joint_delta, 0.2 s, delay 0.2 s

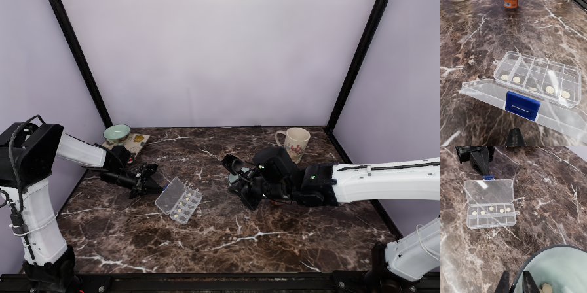R joints 66 83 52 -6 8 -1, 213 -37 165, 48 64 -60, 83 -55 9, 14. L joints -6 110 54 -26 62 80, 298 217 47, -4 -89 -46, -100 4 2, 0. Camera -176 -1 655, 76 0 -65, 0 -100 -1

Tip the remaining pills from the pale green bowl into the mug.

R399440599338495526486
